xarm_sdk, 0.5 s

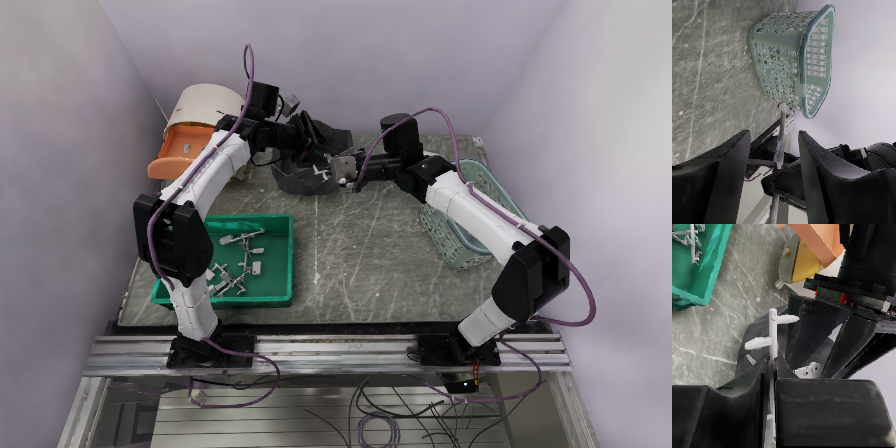R 358 22 282, 16 92 -35, 69 15 71, 6. L 414 27 277, 33 -81 -49, 4 -50 86, 42. Camera -125 37 852, 51 -4 -86, -1 -100 4
right.set_servo_cartesian([358.4, 22.2, 281.9, 116.4, -37.9, 153.3])
right.set_gripper_position(51)
left.set_servo_cartesian([414.0, 27.2, 277.3, 119.4, -7.4, 17.9])
left.set_gripper_position(389)

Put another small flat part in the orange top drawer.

right.set_servo_cartesian([358.3, 22.3, 281.2, 116.6, -38.0, 153.1])
right.set_gripper_position(1)
left.set_servo_cartesian([413.6, 28.1, 281.5, 119.2, -7.5, 17.9])
left.set_gripper_position(0)
